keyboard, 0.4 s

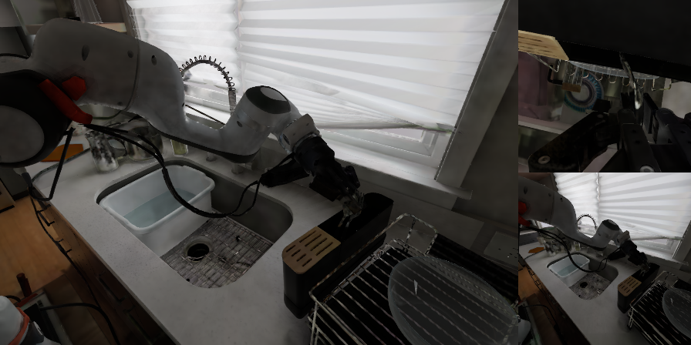R 186 331 403, 50 41 -76, 78 17 60, 11. Camera 560, -1 52 85, 100 2 0

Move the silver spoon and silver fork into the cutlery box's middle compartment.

> f6 x6
